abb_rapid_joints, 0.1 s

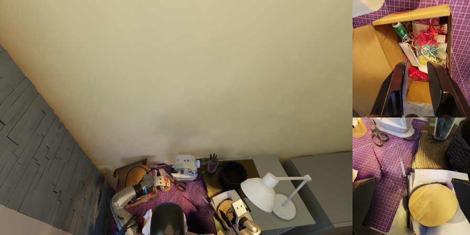R joints 13 -36 -69 -48 14 75 84, 164 -272 198, 74 35 -58, 39 -92 -5, 82. L joints -107 54 -97 -7 -32 67 -47, 320 148 124, 20 13 -97, -97 -11 -22, 20. Camera -88 -34 1122, 69 0 -72, -3 -100 -3
T_ROB_R: MoveAbsJ [13.1,-35.8,-69.2,-48.2,14.2,75.1,84.2], vmax, fine, tool0;
T_ROB_R: g_MoveTo 81.8;
T_ROB_L: MoveAbsJ [-107.3,53.9,-96.9,-6.9,-32.1,67.5,-47.1], vmax, fine, tool0;
T_ROB_L: g_MoveTo 20.1;

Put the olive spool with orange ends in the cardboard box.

T_ROB_L: MoveAbsJ [-109.1,49.2,-99.9,-6.2,-29.9,65.6,-49.5], vmax, fine, tool0;
T_ROB_L: g_MoveTo 21.2;
